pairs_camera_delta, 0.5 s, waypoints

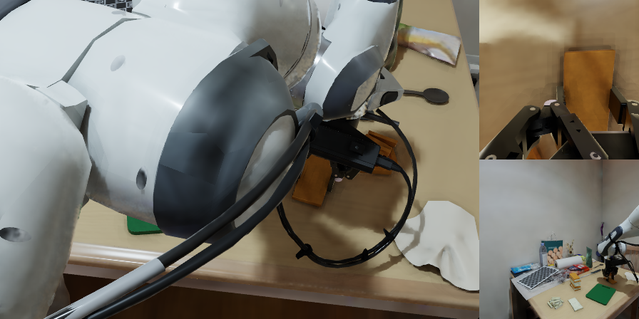R 120 29 959, -10 66 74, -93 -32 16, 48. Camera 743, 8 -65 -75

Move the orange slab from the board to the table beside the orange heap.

position x=+3 y=-6 z=+8 rotation rx=+0.9 ry=+0.7 rz=-0.9 grip=-13
